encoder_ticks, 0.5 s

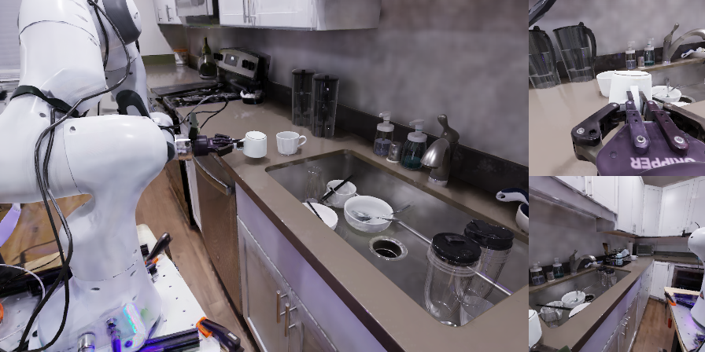R joints 76 44 -17 -111 -87 103 -18, 512 387 77, 92 -39 -3, -39 -91 -12, 14. Camera -16 -494 471, 52 72 -46, 81 -59 -2
2916,2549,1852,785,1056,3222,1845,14

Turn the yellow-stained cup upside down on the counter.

2924,2636,1858,834,1048,3163,1802,0
